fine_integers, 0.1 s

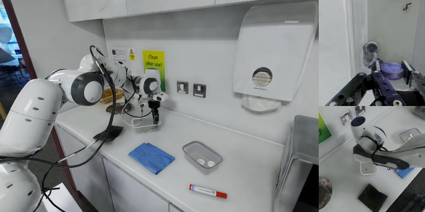R 697 116 25, -5 -8 -100, 58 81 -9, 38. Camera 58 -550 574, 65 64 -42, 69 -73 -4
69685,11608,2469,-9471,-29651,1391,3813

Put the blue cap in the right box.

69531,11594,2695,-9467,-29639,1364,32
